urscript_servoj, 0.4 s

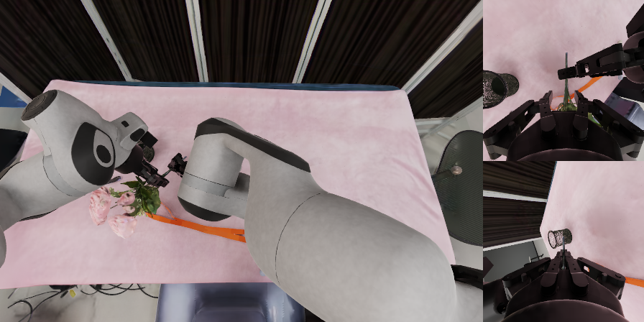R joints 10 30 32 -112 130 167 -104, 532 195 155, 40 72 -57, -38 -43 -82, 2. L joints 7 6 -2 -133 -25 134 17, 501 235 159, -3 -32 -95, -63 -73 26, 48. Camera 290 2 829, 38 1 -93, 7 -100 1
servoj([0.1668, 0.5180, 0.5526, -1.9606, 2.2627, 2.9221, -1.8195]) # right
rq_move(248) # right
servoj([0.1187, 0.1119, -0.0417, -2.3257, -0.4394, 2.3322, 0.3004]) # left
rq_move(110) # left

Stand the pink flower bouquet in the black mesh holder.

servoj([0.1668, 0.5177, 0.5522, -1.9641, 2.2627, 2.9221, -1.8195]) # right
rq_move(255) # right
servoj([0.1144, 0.1026, -0.0377, -2.3367, -0.4407, 2.3366, 0.3007]) # left
